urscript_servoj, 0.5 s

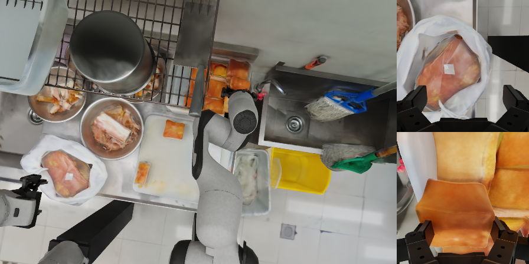R joints 14 47 -14 -89 25 163 119, 811 -297 118, 49 0 -87, 0 100 0, 62. L joints -1 -40 0 -154 -1 111 44, 323 297 309, -4 -1 -100, -100 0 4, 85. Camera 562 -169 1118, 6 0 -100, 16 -99 1
servoj([0.2439, 0.8144, -0.2530, -1.5584, 0.4448, 2.8463, 2.0821]) # right
rq_move(68) # right
servoj([-0.0148, -0.7000, 0.0012, -2.6806, -0.0179, 1.9434, 0.7762]) # left
rq_move(0) # left

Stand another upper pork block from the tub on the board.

servoj([0.2454, 0.8293, -0.2561, -1.5380, 0.4469, 2.8479, 2.0840]) # right
rq_move(67) # right
